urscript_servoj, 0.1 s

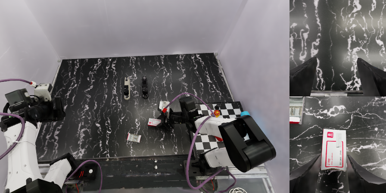R joints 21 80 20 18 -50 -33, 222 -99 51, 19 88 -44, 98 -21 0, 40. L joints 26 53 50 -49 16 19, 223 372 178, 66 1 -75, 2 -100 0, 66. Camera -129 -37 835, 55 0 -84, -3 -100 -2
servoj([0.3608, 1.3943, 0.3533, 0.3167, -0.8652, -0.5791]) # right
rq_move(145) # right
servoj([0.4575, 0.9267, 0.8770, -0.8513, 0.2800, 0.3270]) # left
rq_move(73) # left

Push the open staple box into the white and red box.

servoj([0.2249, 1.4665, 0.4435, -0.0419, -1.1045, -0.9774]) # right
rq_move(159) # right
rq_move(72) # left
